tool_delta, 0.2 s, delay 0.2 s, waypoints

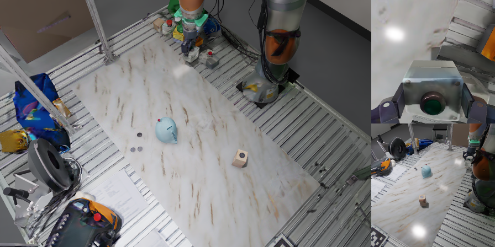R 43 1003 949, 0 100 -1, 49 0 87, 70. Camera 1121, 2 89 45, 100 -2 0

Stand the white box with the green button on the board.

R471367551499499461461
